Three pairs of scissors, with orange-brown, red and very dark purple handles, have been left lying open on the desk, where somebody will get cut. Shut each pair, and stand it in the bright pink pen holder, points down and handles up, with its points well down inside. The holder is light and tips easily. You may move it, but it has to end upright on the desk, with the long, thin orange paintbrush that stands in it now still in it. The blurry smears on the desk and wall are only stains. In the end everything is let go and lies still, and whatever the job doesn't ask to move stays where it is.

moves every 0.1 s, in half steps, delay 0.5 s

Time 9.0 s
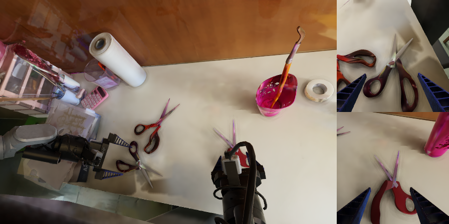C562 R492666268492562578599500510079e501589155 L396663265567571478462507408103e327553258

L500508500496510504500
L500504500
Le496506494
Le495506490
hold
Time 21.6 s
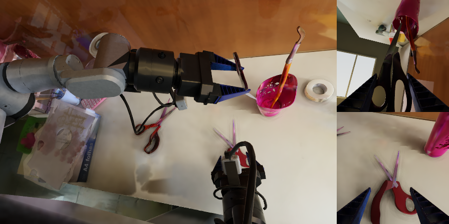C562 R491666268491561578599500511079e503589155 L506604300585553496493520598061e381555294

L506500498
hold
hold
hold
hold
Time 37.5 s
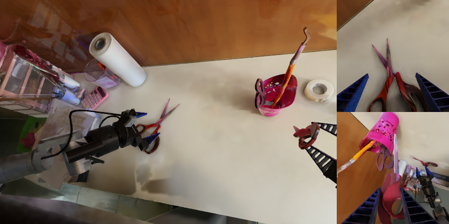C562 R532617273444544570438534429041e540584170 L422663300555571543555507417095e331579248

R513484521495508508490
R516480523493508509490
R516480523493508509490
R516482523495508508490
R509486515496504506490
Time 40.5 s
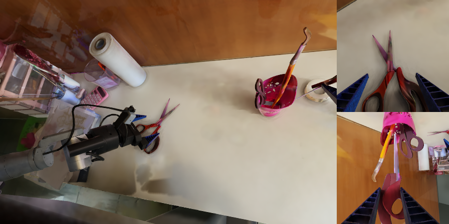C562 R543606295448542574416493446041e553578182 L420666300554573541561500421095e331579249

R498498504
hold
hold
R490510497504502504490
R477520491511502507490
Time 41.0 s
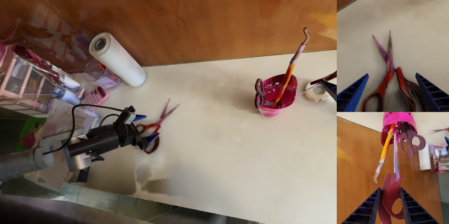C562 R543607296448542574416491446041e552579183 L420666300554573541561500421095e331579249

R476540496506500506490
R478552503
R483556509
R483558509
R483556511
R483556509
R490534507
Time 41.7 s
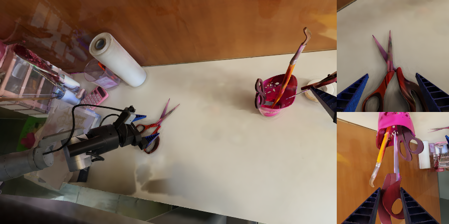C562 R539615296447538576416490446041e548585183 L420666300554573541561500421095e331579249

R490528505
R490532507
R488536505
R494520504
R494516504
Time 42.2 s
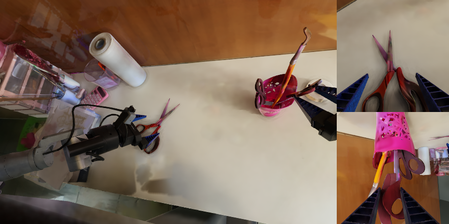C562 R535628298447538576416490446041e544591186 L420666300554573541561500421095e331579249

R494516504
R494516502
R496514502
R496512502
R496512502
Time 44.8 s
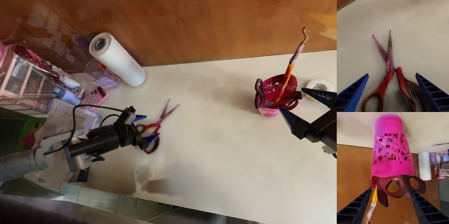C562 R533638298447537576416490447076e541596189 L419668300555573541561500421095e331580248

R515490479 L498514498
R513490479 L498508498
R513490481 L500506498
R511492483 L500506498
R509492485 L500506498
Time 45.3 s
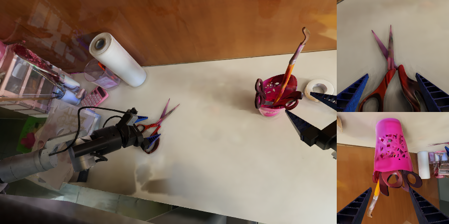C562 R537635293447537576416490447076e542594185 L419672300554573541561500421095e332582248

R509494485 L500504496
R507496488 L500504496
R507496489 L500502498500502502460
R507496489 L500502498500502502460
R507496489 L500502500500500502460
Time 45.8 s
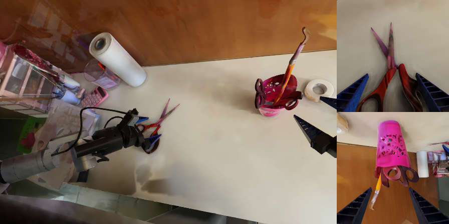C562 R540633289447537576416490447076e542592183 L418673300554573541561500421095e333583247

R505498490 L498502498500500502460
R505498490 L498502500500500502460
R507498489 L496502500500500502465
R507498491 L496502500500500502469
R505498492 L496502500500500502469
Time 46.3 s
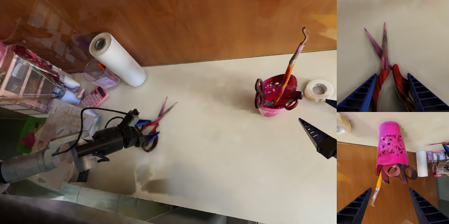C562 R541632287447537576416490446076e542591182 L419674300554573541561500420051e333584247

R505496492 L496502500500500500469
R505496492 L496502500
R505496492 L496504500
R505498490 L496502500
R507498489 L496502500
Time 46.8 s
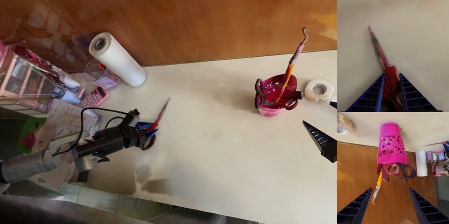C562 R542631285447537576416490446076e542590181 L419674300554573541561500420032e333584247

R506498494 L496502498
R504500498 L496502498
L496502500
L496502500
L496502498
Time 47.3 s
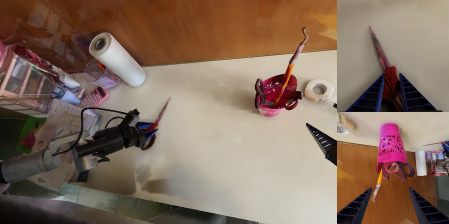C562 R544630283447537576416490446076e542590180 L419673300555573541561500420031e333584247

L498502498
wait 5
L498482500
L498462500
L512446501488492495474
L524438504475484488475
L532444506473482486475
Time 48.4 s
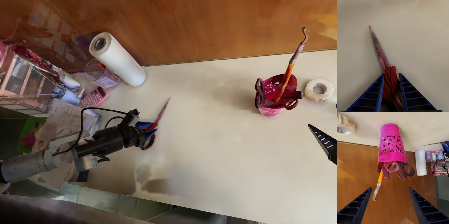C562 R544630283447538576416490446076e543589180 L419673300554573541560500420031e332582248

L536452506475480488490
L542458503473480488490
L547458507473482486490
L553460509473482486490
L551464511473480488490e522514525
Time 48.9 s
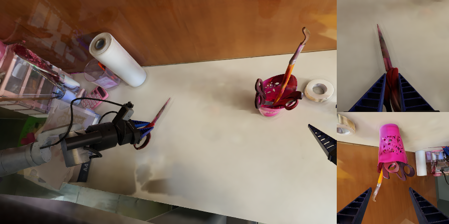C562 R544630283447538576416490446076e543589180 L420664300553577535569485429026e331576253

L545470509479484489490e519516519
L537476510485488491490
L532480506485490491490
L530480506488492493490
L529480508489490493490
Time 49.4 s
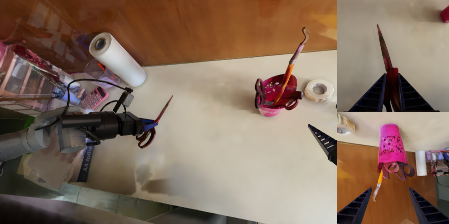C562 R544630283447538576416490446076e543589180 L430655300555580523578460453026e335575261

L532478506488490493490
L532480506486490493490
L531480508488492493490
L530480506488492493490
L532478506485490491490
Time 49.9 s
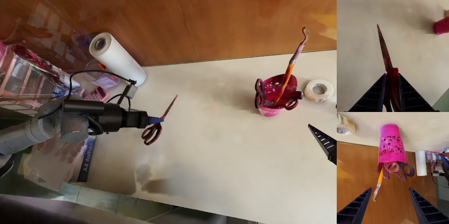C562 R544630283447538576416490446076e543589180 L436652301557580518580451465026e339577264

L534478506485490491490
L531480508488490493490
L532480506488490493490
L532480506488490493490
L534478506486490493490
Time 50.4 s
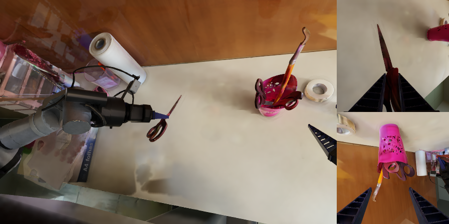C562 R544630283447538576416490446076e543589180 L442649301560579512580443480026e342578268

L532478506486492493490
L533478508487492491490e520516507
L533478508487490491490e518516505
L532478504486490493490
L530478504486490493490
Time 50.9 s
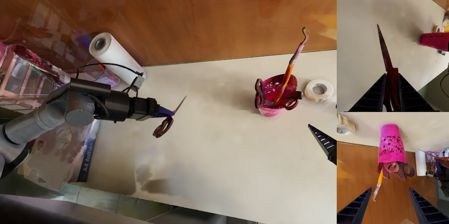C562 R544630283447538576416490446076e543589180 L449646301562578507578438496026e347580270

L522482507494494494490
L532476506485490491490
L553464507475484488490
L561456512471482486490
L559454512471482486490
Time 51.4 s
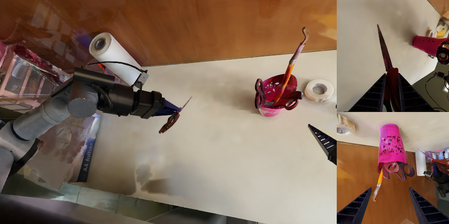C562 R544630283447538576416490446076e543589180 L455642302566575502574434512026e351583273

L557454512473482486490
L559452510471482484490
L559450512471480484490
L559448512473480484490
L561444512473482484490e538516504
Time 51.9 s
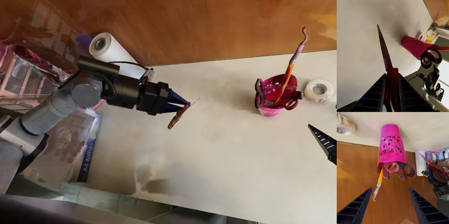C562 R544630283447538576416490446076e543589180 L466635303572569496566434536026e358585275

L559442512473482484490e538516504
L559442512473480482490
L559442510473480482490
L559444508473480484490
L559444508473480484490
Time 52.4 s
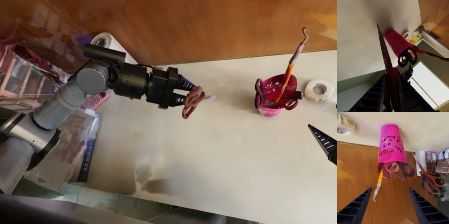C562 R544630283447538576416490446076e543589180 L481623305582557491547442566026e367588278

L540462505483488487490
L522480503493494492490
L512486503496494494490
L514488499496496494490
L514488497496498494490
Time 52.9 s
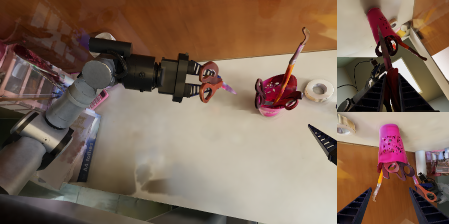C562 R544630283447538576416490446076e543589180 L495612307590544494527456586026e374591278

L514488499496496496490
L512488499496496496490
L514488495498498494490
L516488497496498494490
L514490497494496496490
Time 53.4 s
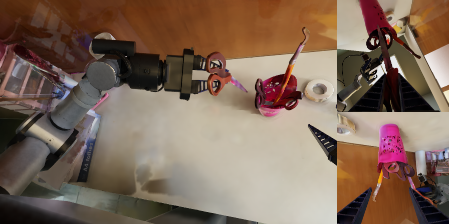C562 R544630283447538576416490446076e543589180 L497610308591541495523459588026e376592278

L514488499496496496490
L514486497498498494490
L512488497
L506492498
L504492500
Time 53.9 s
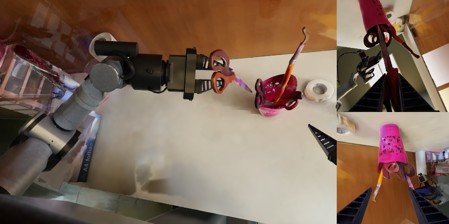C562 R544630283447538576416490446076e543589180 L499610308592539497519463591026e377593277

L504492500
L504492500
L504492500
L504494500
L502494500
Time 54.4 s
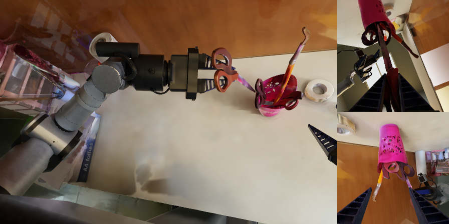C562 R544630283447538576416490446076e543589180 L501609308593537497517464592026e378593277

L502496500
hold
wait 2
L504510502496498500490
L506520502494498498490
L508530501
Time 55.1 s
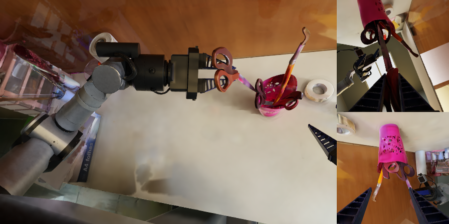C562 R544630283447538576416490446076e543589180 L501608307593536497517464592026e379594277

L508534501
L510532499
L510532497
L510532497
L510534499
L508532499
L508530497
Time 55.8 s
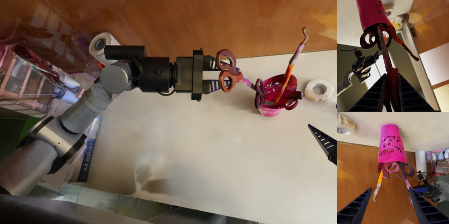C562 R544630283447538576416490446076e543589180 L504613308594535497516465593026e382595275

L510532497
L510534497
L510532499
L508530499
L508528497
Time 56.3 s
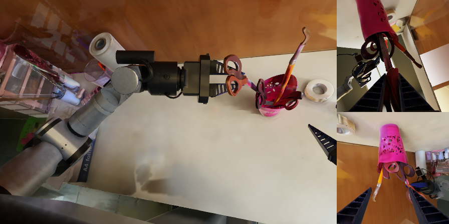C562 R544630283447538576416490446076e543589180 L506619308594535497516465593026e385597274

L508526497
L508524499e506494506
L506522500e505492508
L500518500
L500514500
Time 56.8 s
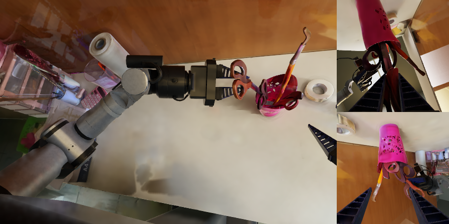C562 R544630283447538576416490446076e543589180 L509626308593535497516465593026e389599273

L504514498
L506516498
L504514500
L502512500
L502512500e501492508
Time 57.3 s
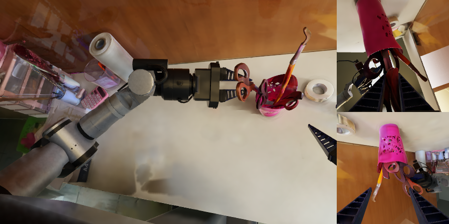C562 R544630283447538576416490446076e543589180 L511630308593535497516466593026e391598273

L502512498e501492508
L500514500
L500512500
L504510498
L504512498
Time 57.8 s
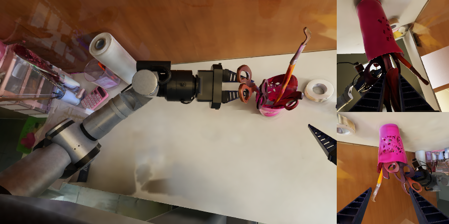C562 R544630283447538576416490446076e543589180 L512632308594535497515466593026e393599272

L502512500
L502510500
L502510500e503492508
L502510498e503492508
L498514500
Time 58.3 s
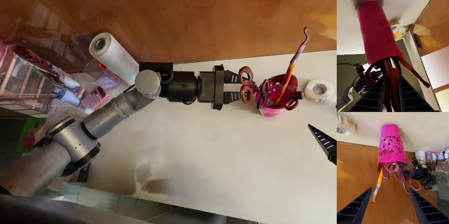C562 R544630283447538576416490446076e543589180 L513634308593536497516466593026e394598273

L498508500500500502514
L500504498500500502511
L500502498500500502508
L498504498
L496504500
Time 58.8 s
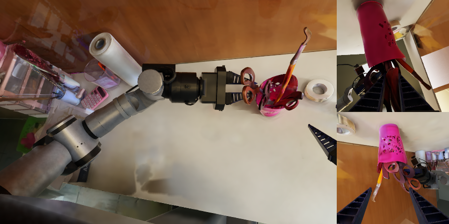C562 R544630283447538576416490446076e543589180 L513636308593535497515466593026e395597274

L498504498
L498502498500500500540
L500502498500500500540
L498502500498500500531
L498502502498500500511
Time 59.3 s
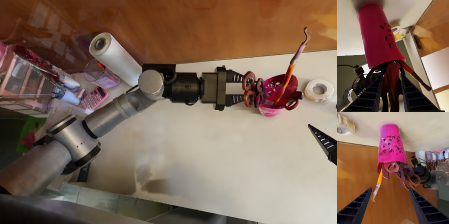C562 R544630283447538576416490446076e543589180 L513636308593536498515466593036e395597274

hold
hold
hold
hold
hold
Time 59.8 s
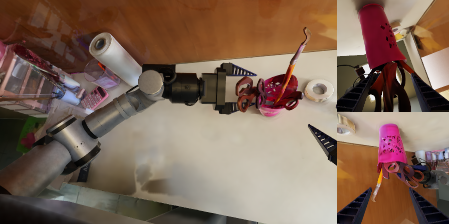C562 R544630283447538576416490446076e543589180 L513637308593536497516467593079e394597274

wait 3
L490494499
L478490499
L470494502
L472496500
L472494498
L472496498
L472494498
L472494498
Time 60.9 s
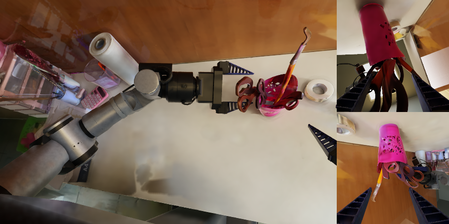C562 R544630283447538576416490446076e543589180 L510634309593536497516467593079e391597274

L474494498
L476496498
L476496498
L478496499
L482496499
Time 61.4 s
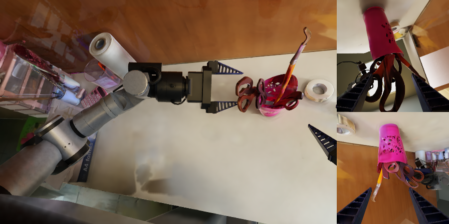C562 R544630283447538576416490446076e543589180 L503632309593536497516467593079e384596274

L484496499
L484496499
L484496501
L486498501
L488498501
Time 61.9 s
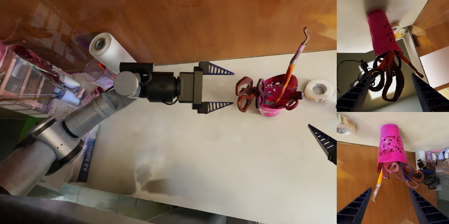C562 R544630283447538576416490446076e543589180 L498630309593536497516466593079e378596274

L488498499
L488498499
L488498499
L488498501
L488498501
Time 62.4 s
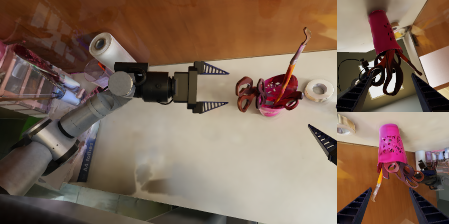C562 R544630283447538576416490446076e543589180 L495629309593536497516466593079e375595274

L490500499
L490500499
L488498501
L488498501
L490498499
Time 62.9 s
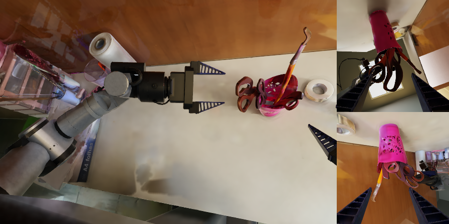C562 R544630283447538576416490446076e543589180 L493628309593536497516466593079e373595274

L492500499
L496502500
hold
hold
hold
